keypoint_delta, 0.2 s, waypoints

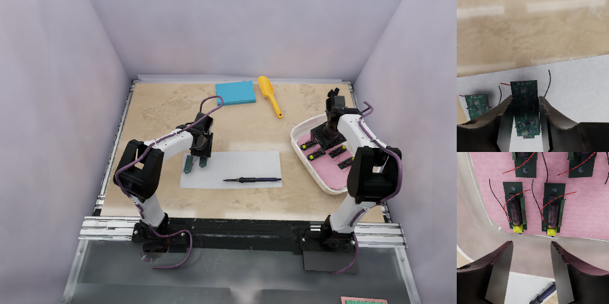R 344 885 514, 15 96 24, 42 16 -90, 46. L -122 939 498, 7 92 37, 99 -3 -12, 29. Camera 977, -2 88 48, 100 2 0

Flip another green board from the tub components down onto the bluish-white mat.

R502517498499505493503499484 L497508494475505494513503489
